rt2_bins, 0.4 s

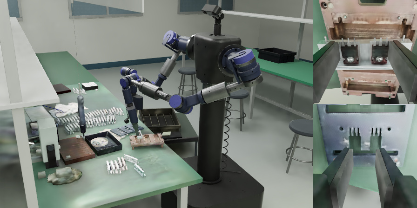R 398 -249 72, 1 0 -100, 38 -92 0, 20. L 454 3 92, -19 10 -98, -17 -98 -7, 46. Camera 936 1678 903, -32 -88 -34, -94 34 0

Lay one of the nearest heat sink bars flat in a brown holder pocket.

0 128 128 128 128 128 128 200 132 124 120 126 117 124 178
